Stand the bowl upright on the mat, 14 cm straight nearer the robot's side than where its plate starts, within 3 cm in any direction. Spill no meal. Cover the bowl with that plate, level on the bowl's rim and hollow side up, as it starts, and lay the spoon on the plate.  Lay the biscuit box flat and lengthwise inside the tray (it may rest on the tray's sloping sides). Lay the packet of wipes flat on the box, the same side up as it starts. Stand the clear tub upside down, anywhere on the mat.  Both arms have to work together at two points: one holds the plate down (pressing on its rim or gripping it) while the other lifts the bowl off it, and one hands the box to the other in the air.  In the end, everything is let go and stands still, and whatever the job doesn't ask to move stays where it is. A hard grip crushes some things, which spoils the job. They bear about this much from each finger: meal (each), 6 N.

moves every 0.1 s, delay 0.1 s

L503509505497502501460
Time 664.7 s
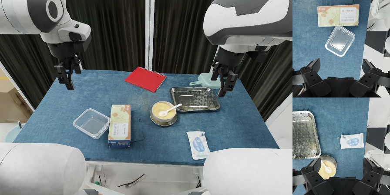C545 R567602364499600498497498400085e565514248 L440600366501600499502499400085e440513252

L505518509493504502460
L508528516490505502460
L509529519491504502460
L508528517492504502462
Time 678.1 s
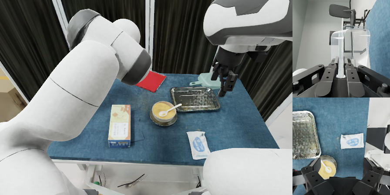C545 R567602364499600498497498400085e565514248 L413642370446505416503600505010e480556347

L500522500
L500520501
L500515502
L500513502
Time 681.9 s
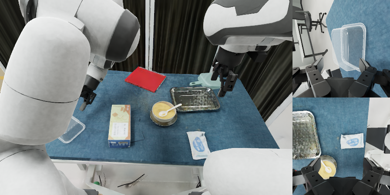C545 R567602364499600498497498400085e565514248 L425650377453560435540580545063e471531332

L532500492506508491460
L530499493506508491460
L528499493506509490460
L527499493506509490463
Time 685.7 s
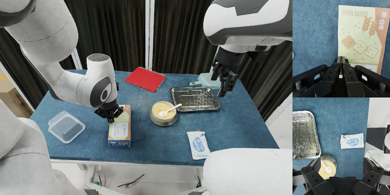C545 R567602364499600498497498400085e565514248 L464661370501600499600499507001e445509303

L495504500501500497499
L491503500501500495499
L488503500501500494499
L484504499501500492499
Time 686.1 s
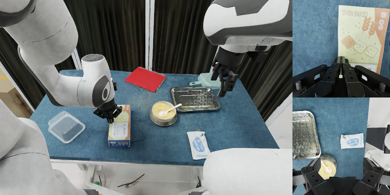C545 R567602364499600498497498400085e565514248 L463661370507600500600493507001e445509303

L483505499502500491499
L482507498502500491499
L483509498501500492499
L500500500500500500499
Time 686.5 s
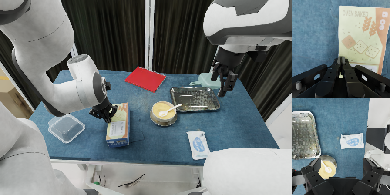C545 R567602364499600498497498400085e565514248 L461661370517599501598483506001e444508302

L500500500
L505498500
hold
L497501499
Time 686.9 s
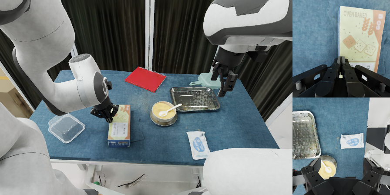C545 R567602364499600498497498400085e565514248 L462660370516599501598484506001e444508302

hold
hold
hold
hold
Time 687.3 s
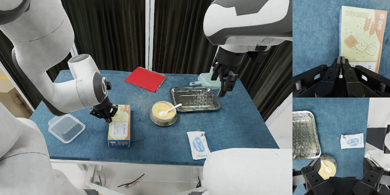C545 R567602364499600498497498400085e565514248 L462660370516599501598484506001e443508302

hold
L500497500499500504499
L501494500499500509499
L503494500499499512499
L504496501499499512499
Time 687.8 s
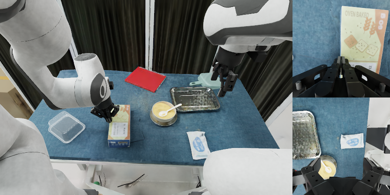C545 R567602364499600498497498400085e565514248 L462659370507600500600493507001e443508302

L503502501499500507499
L502505503
L499505501
L499504501
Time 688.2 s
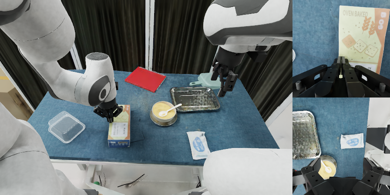C545 R567602364499600498497498400085e565514248 L463660370500600499600500507001e444508302

L500504501
L500506501
L500506501
L500505501
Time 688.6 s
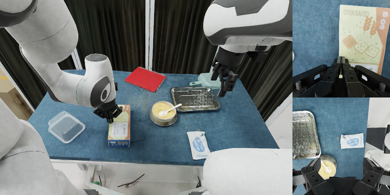C545 R567602364499600498497498400085e565514248 L463661370502600499600498507001e445509303

L500505501
L500505501
L500505501
L500505501
L500505501
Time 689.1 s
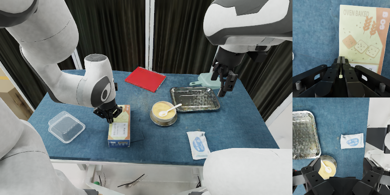C545 R567602364499600498497498400085e565514248 L463661370502600499600498507001e446509303

L500504501
L500504501
L500504501
L500504501
L500504501
L500504501
L500504501
L499504501500500500499
L497505501500500499499
L495504500500500498499
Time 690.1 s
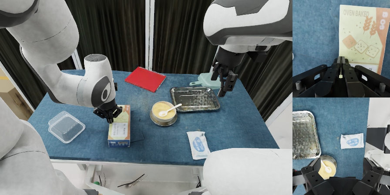C545 R567602364499600498497498400085e565514248 L463661370504600499600496507001e446509303

L493504500501500498499
L491504500501500498499
L490504500501500497499
L489504500500500497499
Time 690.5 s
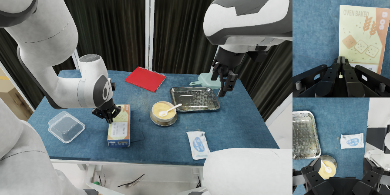C545 R567602364499600498497498400085e565514248 L463661370508600500599492507001e445509303

L488504499500500497499
L487504499500500497499
L487505499500500496499
L488506499500500496499
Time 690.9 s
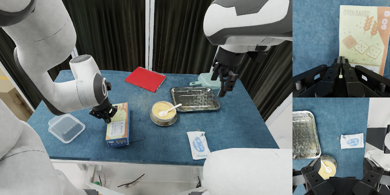C545 R567602364499600498497498400085e565514248 L460661370516599501599484506001e445509303

L490507499500500496499
L491508499500500496499
L500500500500500500499
L500500500500500500499
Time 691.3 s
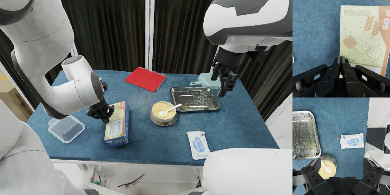C545 R567602364499600498497498400085e565514248 L457662370521598502597479507001e444509303

L509495500
L509496500
L502498500
L498500500
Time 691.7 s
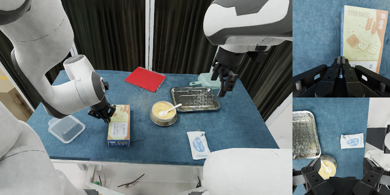C545 R567602364499600498497498400085e565514248 L460661370519598501598481507001e444508302

hold
hold
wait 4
L501491500500500502499
L503482500499500505499
